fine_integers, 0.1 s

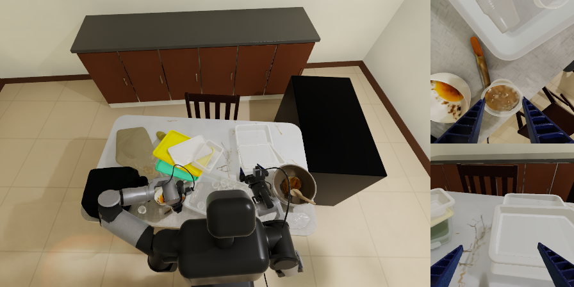R 438 -210 173, 96 16 -25, 16 -99 -2, 103. L 252 237 90, 0 1 -100, -86 -51 0, 52. Camera -88 31 1330, 52 -4 -85, -7 -100 0
43838,-21042,17295,-23875,-1711,-18510,10340,25150,23693,8954,-27207,15579,88,5211

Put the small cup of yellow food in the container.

43838,-21042,17295,-23875,-1711,-18510,10340,25326,23511,10190,-27159,15711,-33,5104
